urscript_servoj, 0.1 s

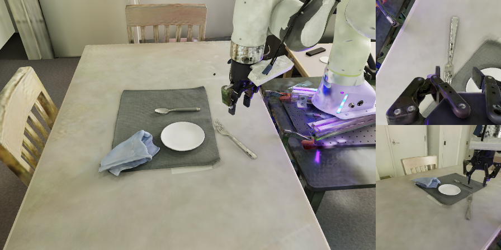R joints -6 -9 27 -159 7 151 68, 366 124 131, -1 0 -100, 83 56 -1, 60. Camera 576 875 689, -6 -77 -63, -100 7 0
servoj([-0.1096, -0.1523, 0.4631, -2.7692, 0.1241, 2.6399, 1.1936])
rq_move(83)

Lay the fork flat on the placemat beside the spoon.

servoj([-0.1412, -0.0684, 0.4775, -2.7625, 0.0559, 2.7146, 1.2910])
